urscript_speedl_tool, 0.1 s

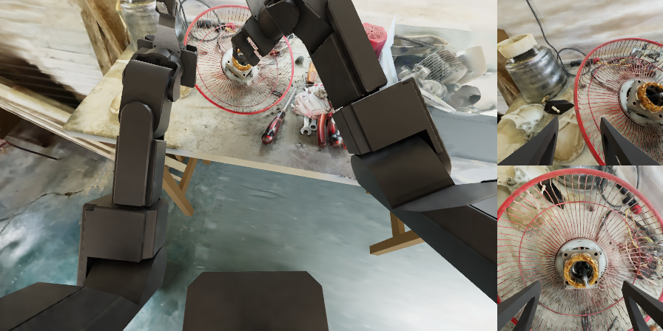R 0 290 487, -47 71 53, 58 -21 79, 86. L -145 281 446, 4 28 96, 97 22 -10, 44. Base. Camera 432, 0 87 50, 100 0 0

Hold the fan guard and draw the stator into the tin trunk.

speedl(in_tool([-0.054, 0.023, 0.120, -0.03, -0.07, -0.02]), a=5) # right
rq_move(34) # right
speedl(in_tool([-0.020, -0.004, 0.099, 0.00, 0.00, 0.00]), a=5) # left
rq_move(142) # left
set_base([0.000, 0.000, 0.00])
